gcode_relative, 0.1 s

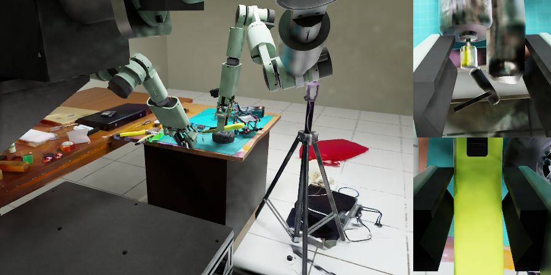R 525 -89 76, -7 12 -99, 99 16 -5, 24. L 462 9 24, 58 -3 -82, -5 -100 0, 34. Camera -424 -506 422, 84 42 -35, 45 -90 0

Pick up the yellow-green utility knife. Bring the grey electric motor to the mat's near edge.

T1 G91 G1 X3.1 Y0.7 Z-0.6 A0.1 B-0.2 C-0.2 S0.0
T2 G91 G1 X0.0 Y0.0 Z0.0 A0.0 B0.0 C0.0 S0.0
